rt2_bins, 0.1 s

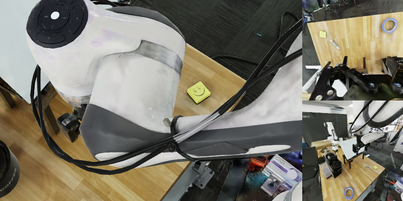R 429 81 453, 2 -15 -99, 30 94 -14, 88. Camera 204 352 1173, 20 -41 -89, -90 -44 0

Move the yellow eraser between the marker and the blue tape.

0 127 120 121 130 128 127 0
